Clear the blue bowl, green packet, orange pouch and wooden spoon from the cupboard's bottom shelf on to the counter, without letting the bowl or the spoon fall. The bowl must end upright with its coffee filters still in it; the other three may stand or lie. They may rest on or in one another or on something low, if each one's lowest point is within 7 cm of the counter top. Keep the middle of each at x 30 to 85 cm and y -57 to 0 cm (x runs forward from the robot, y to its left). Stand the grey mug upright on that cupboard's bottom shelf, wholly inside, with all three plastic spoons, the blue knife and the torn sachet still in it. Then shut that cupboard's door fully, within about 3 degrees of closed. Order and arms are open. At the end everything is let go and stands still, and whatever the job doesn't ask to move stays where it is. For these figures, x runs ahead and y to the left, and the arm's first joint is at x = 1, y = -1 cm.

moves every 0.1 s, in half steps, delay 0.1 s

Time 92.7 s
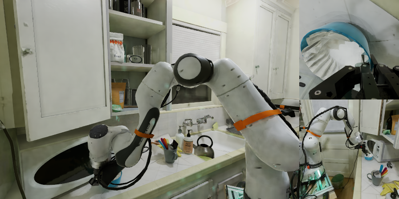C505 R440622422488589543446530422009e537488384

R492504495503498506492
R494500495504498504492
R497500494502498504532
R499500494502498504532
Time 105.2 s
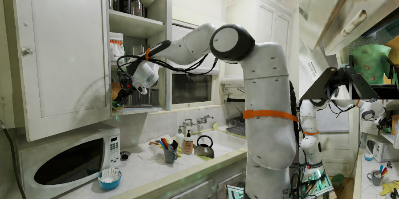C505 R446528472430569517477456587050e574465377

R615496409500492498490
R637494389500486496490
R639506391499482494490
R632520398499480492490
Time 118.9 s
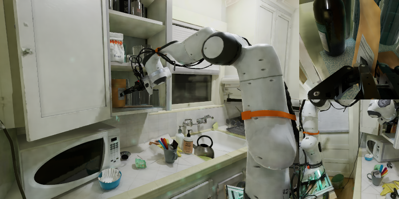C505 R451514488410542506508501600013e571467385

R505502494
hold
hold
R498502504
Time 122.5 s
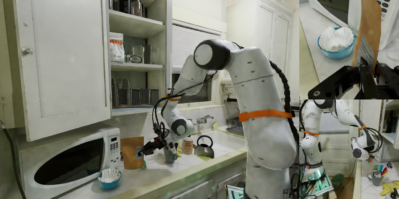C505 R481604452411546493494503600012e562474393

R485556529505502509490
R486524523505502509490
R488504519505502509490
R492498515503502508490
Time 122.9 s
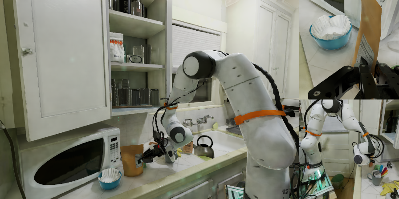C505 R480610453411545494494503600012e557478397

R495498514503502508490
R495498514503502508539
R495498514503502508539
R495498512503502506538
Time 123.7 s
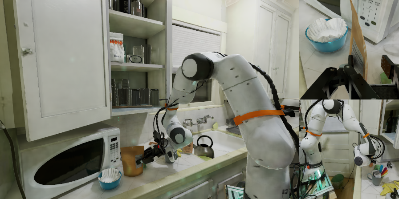C505 R479609455409542495495501600051e557480399

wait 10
R516496500
R532490499
R568476501
R602462502
R614428503500500498500
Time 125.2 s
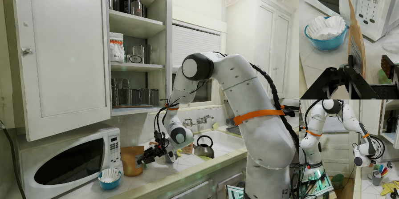C505 R486609457410544496496500600051e561477398

R612396503500502498500
R580352502499506494490
R552322503497510488490
R532300503498512482492
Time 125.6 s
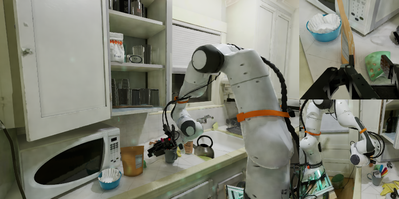C505 R498592463413549500499499600041e574469389

R522288504498514480500
R520290506498516478500
R517298510500518478500
R508310523502520478500
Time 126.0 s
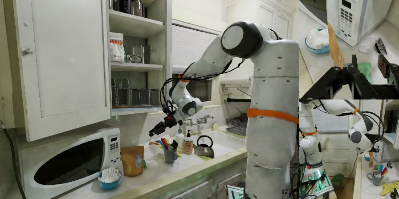C505 R499565467418557506505497600041e589462374

R498320538506520478500
R475340568512522479500
R457360592518524480500
R430394616522522480500
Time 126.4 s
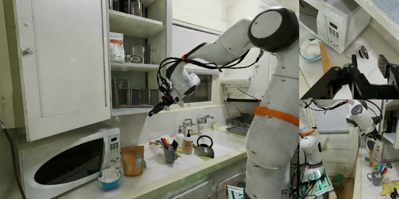C505 R496535476426564521515486598041e596461366

R411422632524522480500
R398456641518516484500
R390482644511512487500
R410502622503508492500
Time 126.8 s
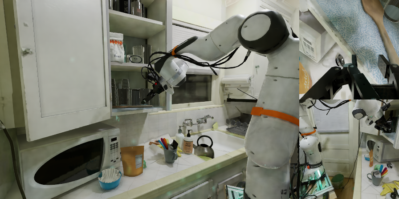C505 R482525492432566533521474594041e587462372

R430510602501506494500
R457510568498506496500
R478504544
R490500525
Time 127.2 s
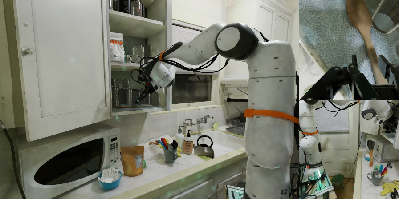C505 R475527501433566534522473594041e579464380

R496498516
R501498512
R501502510
R499504508
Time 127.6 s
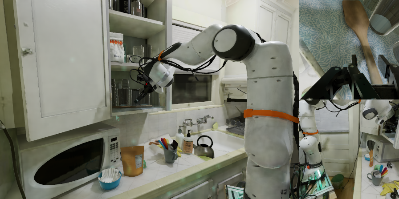C505 R475526502434566535523473594041e577465381

R498504504
R498504500
hold
hold
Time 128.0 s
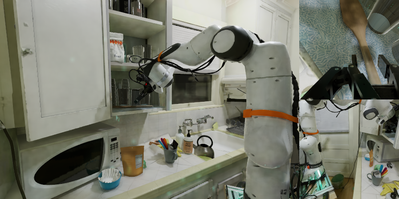C505 R475526503435567535524474594041e577465381

hold
hold
hold
hold
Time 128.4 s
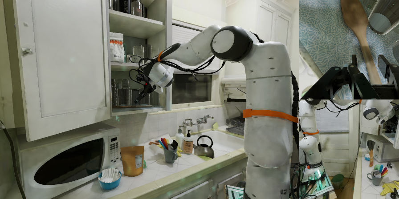C505 R475526503434567535523474594041e577465382

hold
R489506505
R477514514504500498500
R455528528506502497500
R436542540509504495500
R431546550510504497500
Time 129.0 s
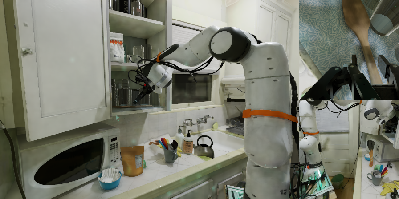C505 R471529503435568534522474594041e574466384

R431546554510506497500
R439536550508504499500
R447526545506504501500
R462512535506504503500
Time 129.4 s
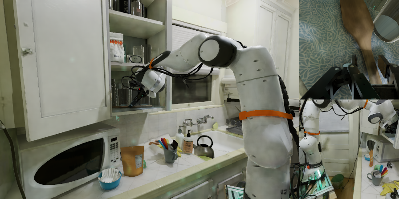C505 R463535509436568536522472593041e567470390

R475508526506504503500
R486508517504504500500
R491508511
R493508509
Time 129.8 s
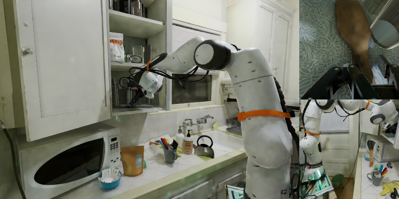C505 R461535511436568536522471593041e565472392

R493508507
R493508507504504500460
R495508506504502500460
R498508504502502500462
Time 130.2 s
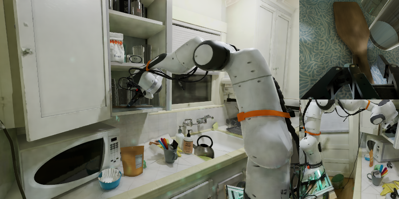C505 R460536511436567538523470593028e564472392

R502506502500502500473
R504500500500500500480
R504494498500500500480
R505478494500500500480
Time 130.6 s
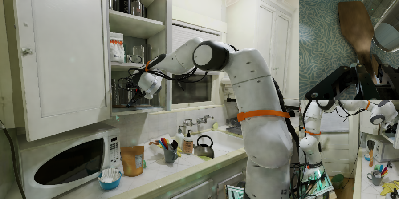C505 R460536512436567538523470592021e564472392

R505464488
R503458486
R504454484
R506460484
R508470485
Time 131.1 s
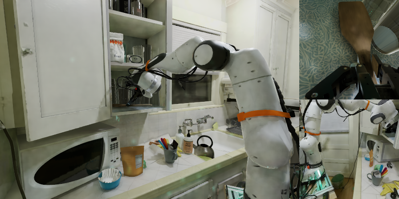C505 R459532511437567539524469592021e564472391

R509476487
R509480487
R509482487
R509482487
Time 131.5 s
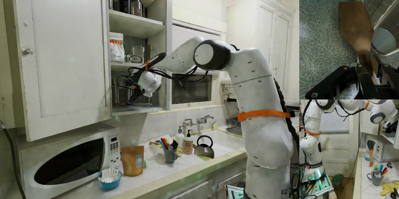C505 R459532512437567540524469592020e565472391

R507484487
R507488489
R505494490
R505502494
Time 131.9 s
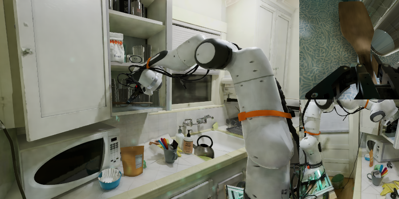C505 R460529510436567538523470592020e565471390

R502508496
R502508496
R502506498
hold
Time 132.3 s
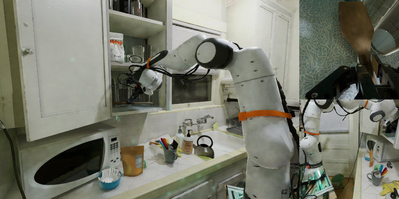C505 R460530510436567538523470593020e566471390

hold
hold
hold
hold
hold
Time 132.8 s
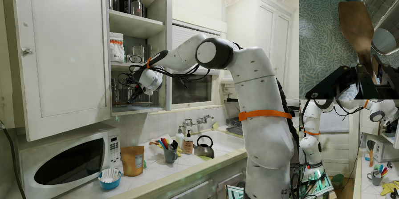C505 R460530509436567538523470593020e567470389

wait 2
R507500491
R514500479
R533500445
R550498414
R572496376
R589496350
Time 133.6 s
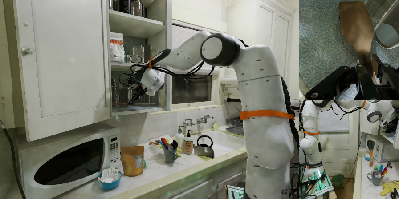C505 R467530500437567538524470592020e574466381

R601496333500490502490
R606496323500482502490
R608496324501470506490
R608496324501460510490
